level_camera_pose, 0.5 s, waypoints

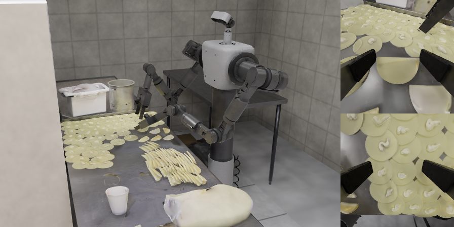R -210 800 2161, -27 96 -11, -33 1 94, 94. L -181 818 2011, -59 54 60, 68 -7 73, 84. Camera 862, 0 34 94, 100 0 0
R448700790473596489467501594094 L455705753441554560568493573084

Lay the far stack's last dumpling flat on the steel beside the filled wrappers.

L456710754441554560568493573082
